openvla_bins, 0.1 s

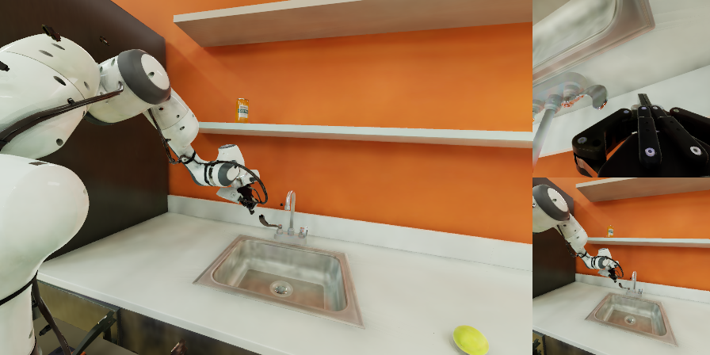R -68 164 946, 25 84 49, -75 -15 65, 0. Camera 423, 5 -99 -15

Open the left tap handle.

134 129 123 128 128 128 0
